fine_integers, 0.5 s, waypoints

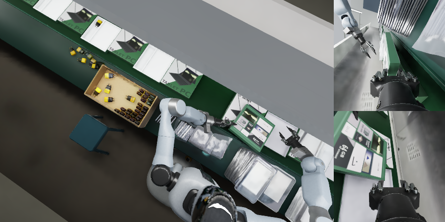R 654 -379 163, 62 39 -68, 76 -9 64, 58. L 525 -90 91, 40 -87 -27, -25 18 -95, 37. Camera 137 264 1368, 17 10 -98, 53 -85 0
65358,-37949,16297,18591,19706,11516,5845,52486,-8963,9083,-6831,22759,-17854,3707

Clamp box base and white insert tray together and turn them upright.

65083,-39393,13711,17972,19661,12818,5909,54864,-9104,14796,-9948,22998,-18933,0
